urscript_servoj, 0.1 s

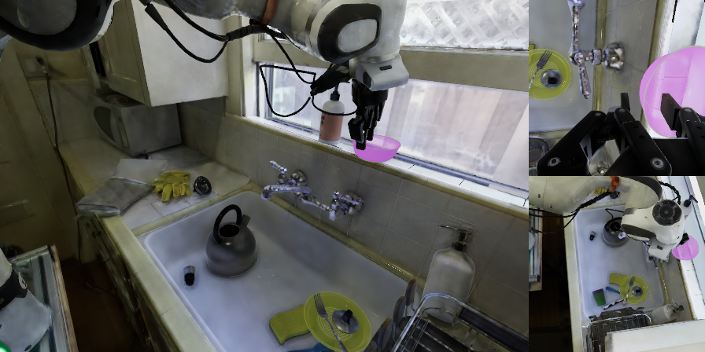R joints -26 34 9 -72 6 122 61, 760 -238 339, 31 6 -95, 94 11 31, 39. Camera 173 -534 559, 58 67 -47, 76 -65 1
servoj([-0.4583, 0.5925, 0.1529, -1.2531, 0.0982, 2.1268, 1.0590])
rq_move(141)

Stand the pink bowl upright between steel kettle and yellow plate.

servoj([-0.4475, 0.6540, 0.1499, -1.2237, 0.0947, 2.1728, 1.0608])
rq_move(142)
